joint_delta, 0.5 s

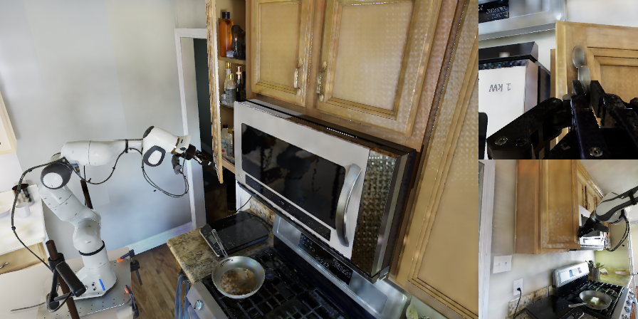R joints -2 -23 -3 -123 3 154 -4, 612 -46 610, 82 -4 -57, 5 100 1, 14. Camera 268 -1373 1243, 31 86 -41, 94 -35 -1

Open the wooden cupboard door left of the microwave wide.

R436316609371455440628487
